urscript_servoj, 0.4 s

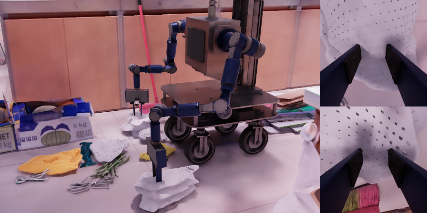R joints -98 61 93 -105 30 96 -62, 298 -422 115, -1 0 -100, 91 -41 -1, 39. L joints -114 -69 137 -74 -34 80 146, 445 380 115, -3 0 -100, 3 100 0, 39. Camera 906 1671 960, -32 -88 -34, -94 35 0
servoj([-1.7166, 1.0612, 1.6230, -1.8330, 0.5207, 1.6831, -1.0743]) # right
rq_move(139) # right
servoj([-1.9929, -1.2007, 2.3967, -1.2993, -0.5872, 1.4021, 2.5553]) # left
rq_move(139) # left

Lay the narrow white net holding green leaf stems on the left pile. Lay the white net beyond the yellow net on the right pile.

servoj([-1.6451, 0.9990, 1.7099, -2.0519, 0.6404, 1.9758, -0.9951]) # right
rq_move(54) # right
servoj([-2.0601, -1.1223, 2.3725, -1.5433, -0.6743, 1.6264, 2.4731]) # left
rq_move(54) # left
